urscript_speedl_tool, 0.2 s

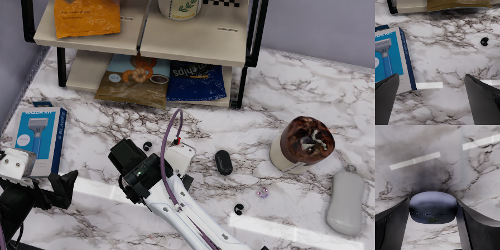R -61 761 126, 13 97 20, 89 -2 -46, 63. L -284 632 170, 24 35 90, 97 0 -26, 92. Camera 777, 0 92 39, 100 0 0

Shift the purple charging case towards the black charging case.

speedl(in_tool([-0.002, 0.003, 0.000, 0.00, 0.00, 0.00]), a=5) # right
rq_move(201) # right
speedl(in_tool([0.000, 0.000, 0.000, 0.00, 0.00, 0.00]), a=5) # left
rq_move(27) # left
